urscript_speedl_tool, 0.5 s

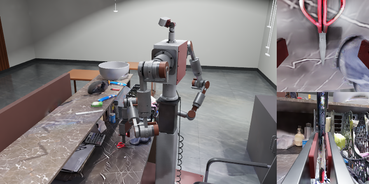R 184 869 2016, -92 -22 33, 34 -3 94, 8. L -93 970 1621, 1 100 -1, 33 1 94, 84. Camera 1043, 0 34 94, 100 0 0

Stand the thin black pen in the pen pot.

speedl(in_tool([-0.050, -0.008, -0.008, 0.00, 0.00, 0.00]), a=5) # right
rq_move(245) # right
speedl(in_tool([0.000, 0.000, 0.000, 0.00, 0.00, 0.00]), a=5) # left
rq_move(1) # left
